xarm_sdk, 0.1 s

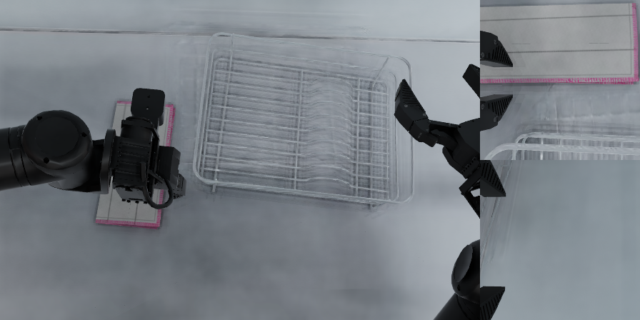R 483 -353 268, 94 22 -27, 24 -97 2, 108. L 350 72 39, 0 0 -100, -9 -100 0, 37. Camera 148 -1 847, 31 -9 -95, -2 -100 9
right.set_servo_cartesian([482.9, -352.8, 268.0, 176.0, -74.0, 17.6])
right.set_gripper_position(850)
left.set_servo_cartesian([349.9, 71.6, 39.4, -179.9, 0.1, -5.2])
left.set_gripper_position(294)

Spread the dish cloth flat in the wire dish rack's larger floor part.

left.set_servo_cartesian([351.1, 71.9, 32.5, -179.9, 0.2, -5.1])
left.set_gripper_position(286)
